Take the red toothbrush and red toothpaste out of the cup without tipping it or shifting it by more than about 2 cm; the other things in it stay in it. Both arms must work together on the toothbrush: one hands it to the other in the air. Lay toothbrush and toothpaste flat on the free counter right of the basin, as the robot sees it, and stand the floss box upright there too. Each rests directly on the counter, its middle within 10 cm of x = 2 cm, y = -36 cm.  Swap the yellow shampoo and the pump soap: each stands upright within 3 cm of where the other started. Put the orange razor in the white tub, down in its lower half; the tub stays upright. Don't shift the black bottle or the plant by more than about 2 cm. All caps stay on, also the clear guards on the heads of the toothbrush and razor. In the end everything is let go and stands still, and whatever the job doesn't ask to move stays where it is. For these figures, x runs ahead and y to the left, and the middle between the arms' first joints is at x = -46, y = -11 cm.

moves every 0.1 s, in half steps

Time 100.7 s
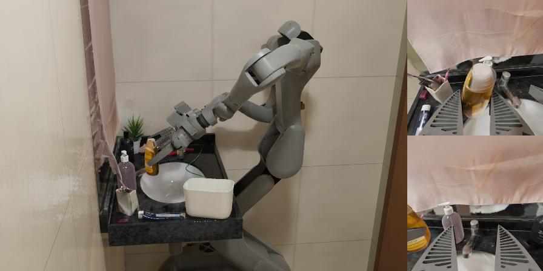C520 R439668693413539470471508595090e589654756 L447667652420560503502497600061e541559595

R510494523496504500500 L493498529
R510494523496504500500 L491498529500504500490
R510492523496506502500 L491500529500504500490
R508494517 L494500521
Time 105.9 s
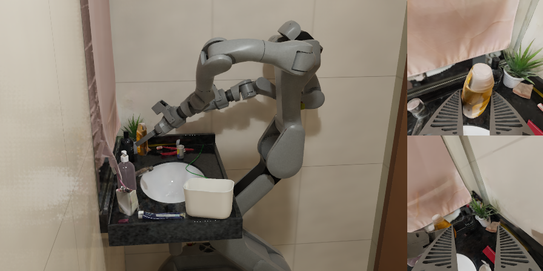C520 R465657758407537502516533593090e632637756 L429674721425560529534497594061e513559648

R503494512 L494512521
R501494508498502500500 L490514523502502500490
R501496506 L491518527
R503496508498502500500 L491518527500504500490
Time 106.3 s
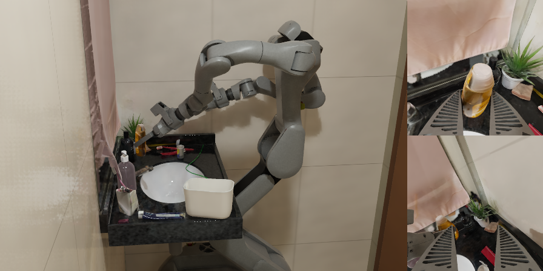C520 R466656760407537503517534592090e632636756 L426677725425560530535498594061e512561652

R503496508 L493518529
R503498506498502500500 L493518529502504498490
R501498506 L493518529
R502498504e503500510 L494514519
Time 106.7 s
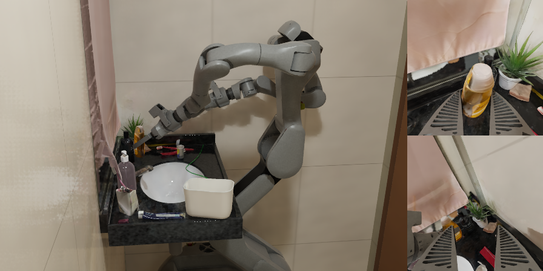C520 R466656761407537504518535592090e633636756 L425680729426560531537497593061e512565655

Re503500512 L494518519
L494522521500502498490
R498496502 L493526523
R498496504 L496518518
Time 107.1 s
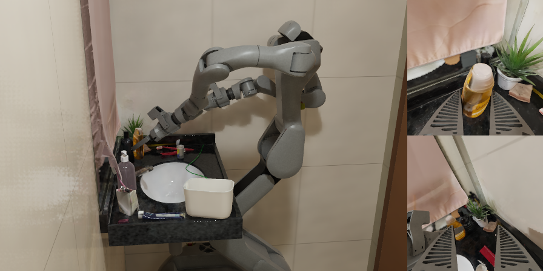C520 R467656761407537504518535592090e633636757 L423684733427560532538498592061e512569658

R498496504 L496520516
L494524515
L496530516e500536504
L499520510e500526498
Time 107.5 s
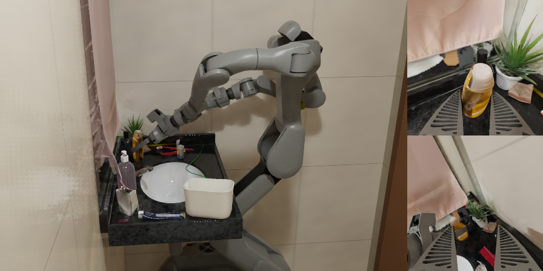C520 R466656762407537504518535592090e633636757 L422688735427560532538497592061e512573660

L500520504
L494516503
L499512506500502500531
Re503500510 L502506504500502500531
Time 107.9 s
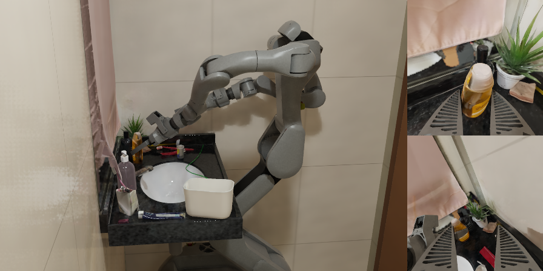C520 R466656762407537504518535592090e633636757 L421690736427560532538497592074e512576661

Re503500510 L502504502500500500528
L502502502502500500505
hold
hold
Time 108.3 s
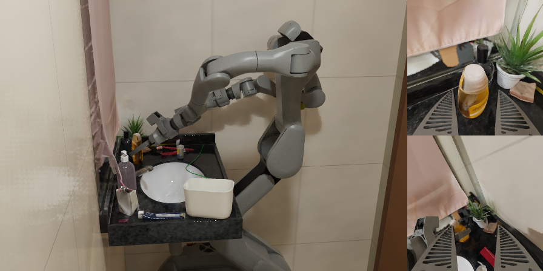C520 R466656762407537504518535592090e632636758 L421690736426559532538497592089e512576661

hold
L510494501
L519486496
L515480492
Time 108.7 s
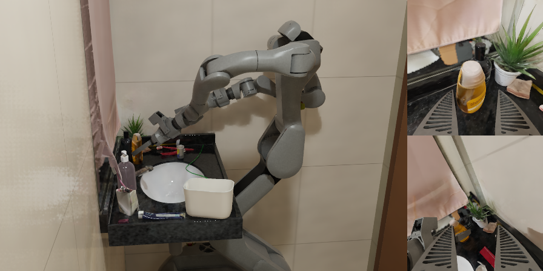C520 R466656762407537504518535592090e632636758 L424690736427560533539497592089e512575659

L511476489
L513476489
L513474487
L513474487
